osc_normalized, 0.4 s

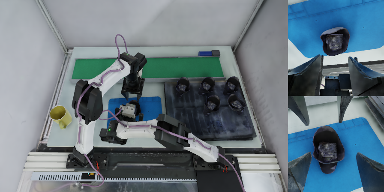R 231 86 79, 94 -25 -24, -25 -97 2, 84. L 299 88 115, 0 -4 -100, -15 -99 4, 51. Camera -173 9 950, 50 2 -86, 1 -100 -2

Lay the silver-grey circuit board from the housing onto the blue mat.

[0.039, 0.022, -0.107, 0.150, -0.019, 0.037, -1.00, 0.000, 0.000, 0.000, 0.000, 0.000, 0.000, -0.21]
